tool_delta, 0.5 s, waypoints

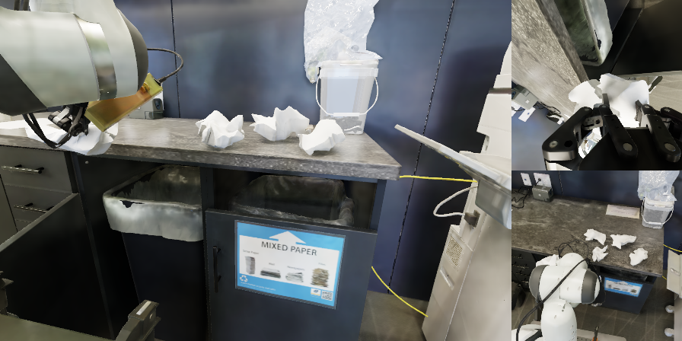R -352 89 542, -41 68 61, -44 43 -79, 34. Camera 151, 1 31 95, 100 -2 0

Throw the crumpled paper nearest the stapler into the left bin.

R535552536504507520466
